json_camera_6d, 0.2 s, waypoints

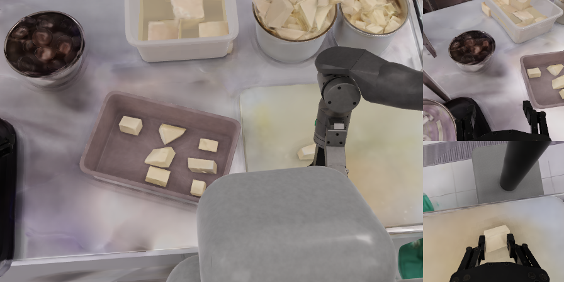R 212 114 1032, -1 81 59, -100 -3 1, 32. L -380 -13 898, 27 -48 84, 95 29 -14, 72. Camera 1051, 0 -40 -92
{"right": {"position": [0.212, 0.114, 1.032], "rotation": [-0.026, 0.592, -0.806, -1.000, -0.025, 0.014], "gripper": 0.032}, "left": {"position": [-0.380, -0.013, 0.898], "rotation": [0.171, -0.830, -0.530, 0.948, 0.286, -0.141], "gripper": 0.072}}

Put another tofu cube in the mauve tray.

{"right": {"position": [0.211, 0.103, 1.015], "rotation": [-0.027, 0.599, -0.800, -1.000, -0.028, 0.013], "gripper": 0.031}, "left": {"position": [-0.380, -0.013, 0.898], "rotation": [0.171, -0.830, -0.530, 0.948, 0.286, -0.141], "gripper": 0.072}}
